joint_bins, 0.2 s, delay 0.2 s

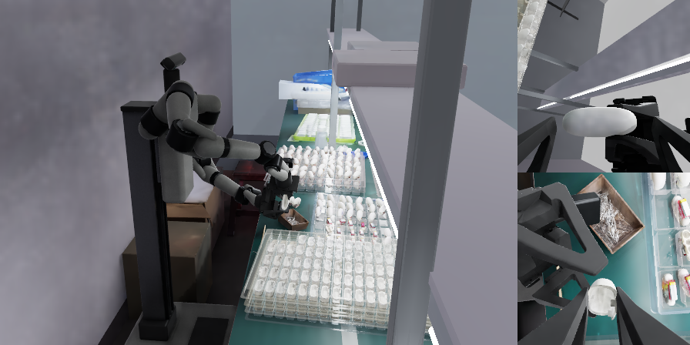R joints -45 65 -56 -115 23 26 -49, 421 -129 173, 6 53 -85, 99 -12 0, 22. L joints 17 17 -36 -102 113 20 -25, 411 -119 153, 70 -63 34, 12 57 81, 79. Camera 496 -1753 859, -10 93 -34, 99 11 0

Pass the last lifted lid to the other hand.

128 128 128 128 128 128 128 51 127 126 128 129 128 128 129 227
